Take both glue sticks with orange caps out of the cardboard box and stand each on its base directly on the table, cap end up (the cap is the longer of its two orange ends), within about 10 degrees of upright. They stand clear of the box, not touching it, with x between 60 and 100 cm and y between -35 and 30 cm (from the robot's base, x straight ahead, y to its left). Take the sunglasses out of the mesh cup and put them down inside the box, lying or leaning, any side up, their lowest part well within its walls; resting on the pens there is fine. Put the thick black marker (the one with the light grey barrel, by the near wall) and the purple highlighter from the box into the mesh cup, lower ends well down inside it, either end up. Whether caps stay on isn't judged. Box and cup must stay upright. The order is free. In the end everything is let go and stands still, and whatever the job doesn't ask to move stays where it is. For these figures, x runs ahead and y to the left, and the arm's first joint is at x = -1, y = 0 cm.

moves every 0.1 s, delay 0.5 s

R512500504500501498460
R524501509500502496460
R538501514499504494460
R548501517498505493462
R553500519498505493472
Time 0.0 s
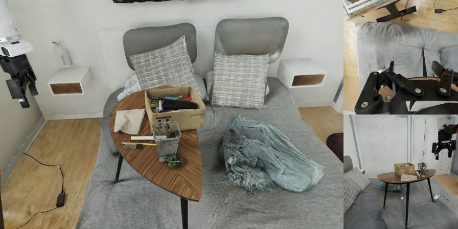C535 R383611417506600492481509598088e285534347

R555500521498505493482
R556499522498506493493
R556499523498506493500
R555499523499506493500
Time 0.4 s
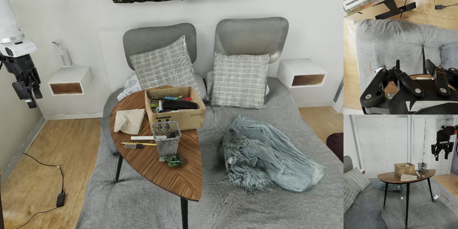C535 R388611419509599493483509598059e288533349

R555499523499505493500
R555498523499505492500
R556498523499505492500
R556498523499506492500
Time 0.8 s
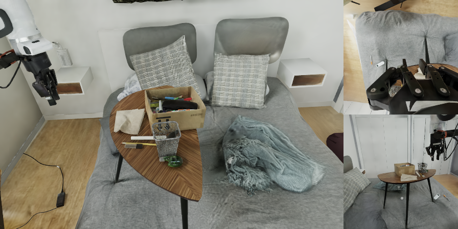C535 R403612424516598491488511599036e299530356

R556499523499506493500
R556499523500506493500
R557499524500505492500
R557499524500505492500
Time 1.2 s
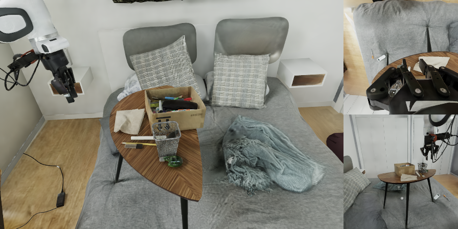C535 R415613429522597489493513599037e309529360

R556499524500505492500
R556499524500506492500
R556499524500506492500
R556500525500505493500
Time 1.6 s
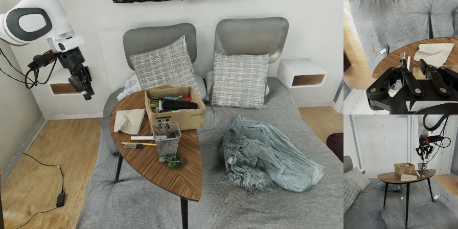C535 R429613434528595487499514599037e321529365

R556502525500505493500
R555503525500505493500
R554505524499506493500
R554506523499506493500
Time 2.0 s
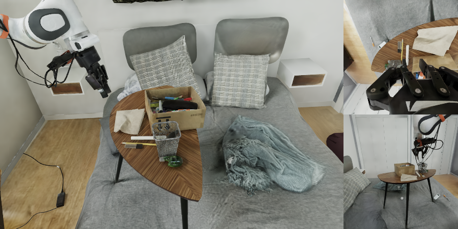C535 R443614439534593484504515599037e333532369

R554507522499506493500
R553509521498506494500
R552511520498506494500
R550511518498506495500
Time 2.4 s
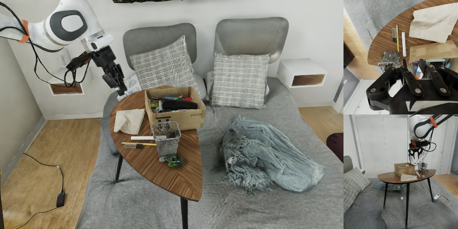C535 R457615445540590484509514599037e345536373

R539508514498505496500
R535506512498504496500
R530503510498504496500
R527501509498504496500
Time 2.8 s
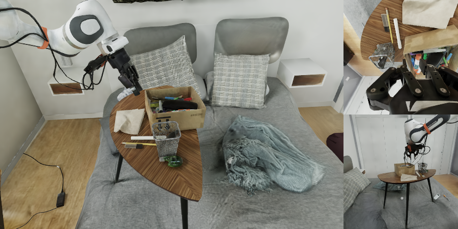C535 R473619451545587482514513598037e357545380

R524500508498504496500
R521500506498503496500
R518500505498503497500
R516499503498503497500
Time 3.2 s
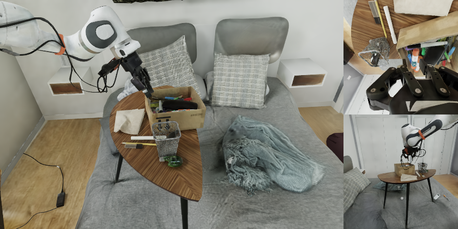C535 R481623455547586481516513598037e364552384

R515498503497503497500
R514498503497503497500
R513498503497503497500
R511497502498503498500
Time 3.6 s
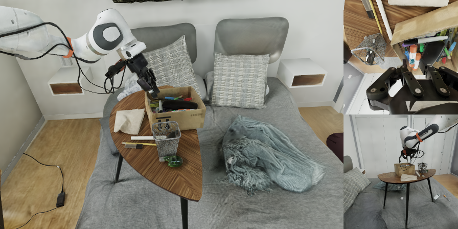C535 R487625457549585481518512598037e367557388

R509496500498503498500
R507495499498502498500
R505495498498502498500
R504495498498502498500
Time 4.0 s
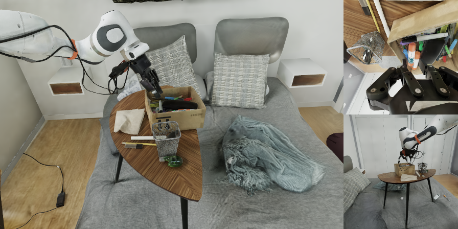C535 R490626459549585480519512597037e369560390

R504495498498502498500
R503496498498502498500
R502497499
hold
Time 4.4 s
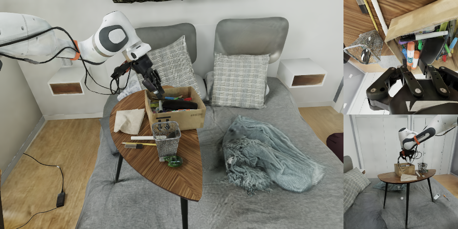C535 R491627459550584480519512597037e370562391

hold
hold
hold
hold
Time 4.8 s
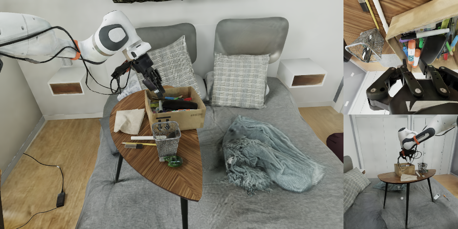C535 R492625459551583478521513597037e370562391

hold
hold
R502508499500499501500
R504516499500498501500
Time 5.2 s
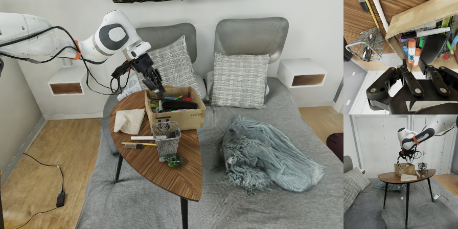C535 R492625459551583477522514597037e370563392

R509530498500497501500
R513540498500495500500
R513535500501495500500
R513534500502494500500
R512529501502495500500
R511525501502495500500
R509520501502495500500
R508517502502495499500
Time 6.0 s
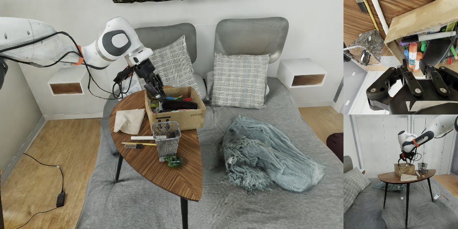C535 R494633458550583476521515597037e372565392

R508514501502496499500
R507512501502496499500
R506511501502497500500
R505510501502497500500
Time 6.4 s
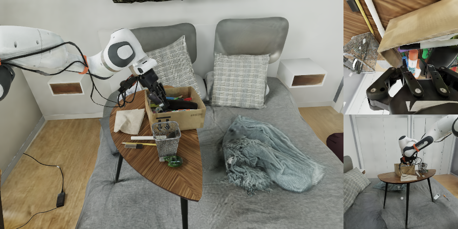C535 R497642457550583477519515597037e375569393

R505509501502497500500
R506509502502497499500
R506509502502497499500
R506506502502497499500
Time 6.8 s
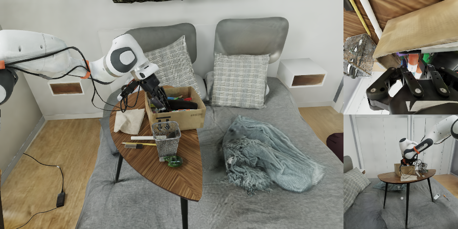C535 R498647457551583478517515597037e376571393

R505504502502498499500
R504503503502498500500
R503502503502498500500
R503502503502498500500
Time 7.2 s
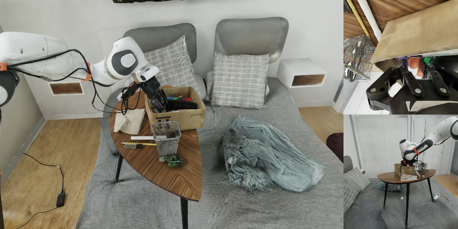C535 R498649457551583478517516597037e376572393

R503502503502498500500
R503502502502498500500
R502502501
hold
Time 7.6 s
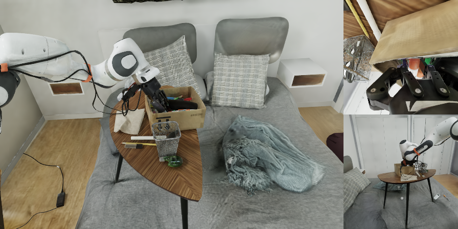C535 R499649456551583478516516597037e377572393

hold
hold
R498499501
R498499501
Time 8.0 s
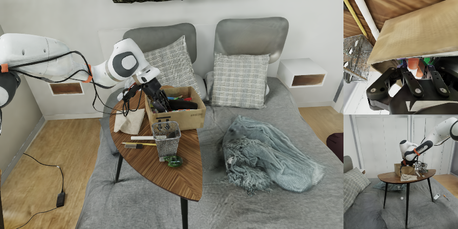C535 R500650457552583479516514598037e377573393

R498499501
R498499501
R498499500
hold
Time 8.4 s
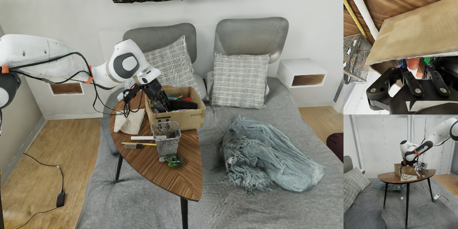C535 R500650457552583480515514598037e377573393

hold
hold
R499500499500500500479
R499499499500500500479
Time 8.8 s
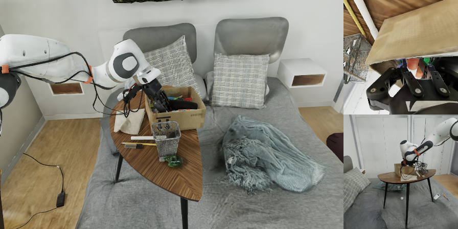C535 R500650457552583480514514598037e377573393

R498499499500500500483
R498499499500500500490
R498499499500500500490
R498499499500500500490
R498500499
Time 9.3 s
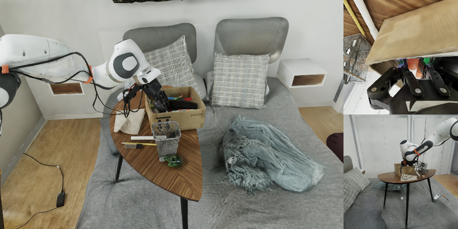C535 R500650457552583480515514598029e377573393

R499500499
hold
hold
R499488500
R498476500
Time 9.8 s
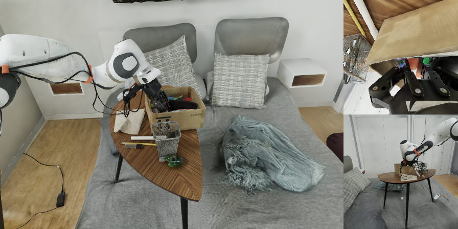C535 R500650457552583480515514598026e377573393

R494460498503502502490
R491449496505504505490
R486442493507507508490
R484439491509508509490
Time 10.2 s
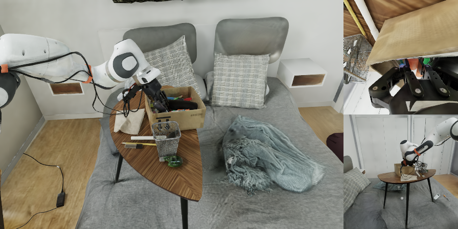C535 R500650457552583480514514598026e377572392

R488457493506506507490
R494476495503504504490
R498494497500502503490
R500505499
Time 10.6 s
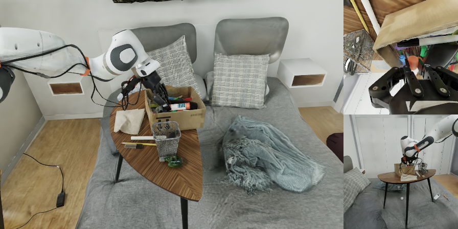C535 R499640458550585484516509598026e375568391

R500507500
R501506500
R502505501
R504502502
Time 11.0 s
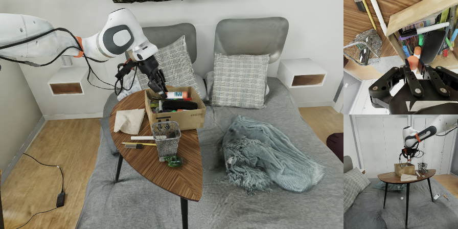C535 R496625456545588488520503598026e372562387

R504500502
R504498502
R503498502
R501499501
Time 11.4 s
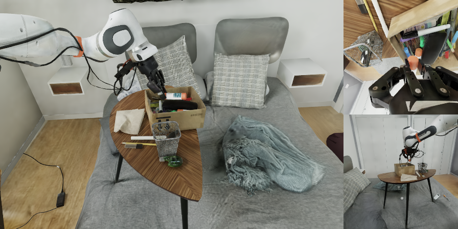C535 R495626455543589487521504598026e373562387

hold
hold
hold
R496496498503503502490
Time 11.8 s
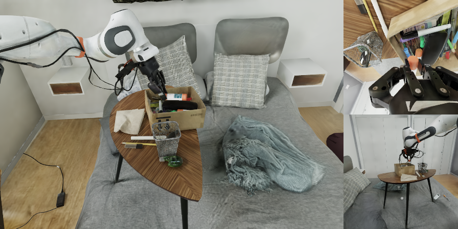C535 R495627455543589487521504598026e373564388

R492493495506505504490
R487487491511509508490
R483482486515512511490
R479477482518514513490
R477474480519516514490
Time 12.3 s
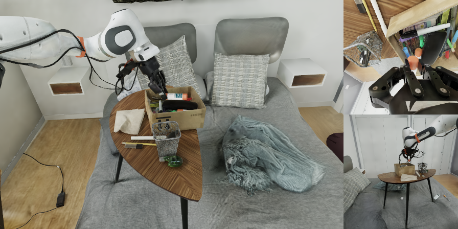C535 R496627456543590487521504598026e374564388

R475475479519516514490
R473478479518517514490
R472482478517517514490
R471485476517518514490
